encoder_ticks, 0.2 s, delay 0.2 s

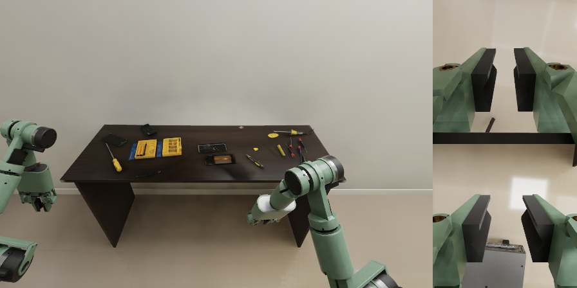R joints 127 -106 -95 -108 -8 123 17, 494 -148 113, 33 4 -94, 9 -100 -1, 25. L joints 52 75 -94 -88 -9 130 -15, 547 615 111, -4 23 -97, 14 -96 -23, 14. Torso joints 597. Base. Camera 100 2 737, 80 0 -61, 0 -100 1
3489,843,967,818,1958,3448,2237,25,2635,2902,980,1045,1950,3526,1875,14,597,0,0,2048

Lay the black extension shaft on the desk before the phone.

3489,843,968,818,1958,3448,2237,24,2635,2902,980,1045,1950,3526,1875,14,597,19,-8,2048
